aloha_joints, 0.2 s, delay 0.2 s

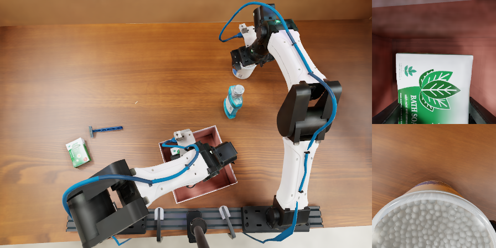R joints 4 139 123 -58 -3 -13, 533 -201 60, 26 7 -96, 29 -96 0, 96. L joints -62 104 60 -52 -22 -80, 181 36 31, 27 27 -92, 30 -94 -19, 51. Camera 64 29 787, 30 -1 -95, -1 -100 0
[-1.091, 1.824, 1.039, -0.915, -0.382, -1.388, 0.53, 0.073, 2.423, 2.143, -1.018, -0.052, -0.222, 1.00]

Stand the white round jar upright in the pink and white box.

[-1.092, 1.828, 1.028, -0.909, -0.381, -1.389, 0.47, 0.074, 2.423, 2.142, -1.023, -0.052, -0.219, 0.69]
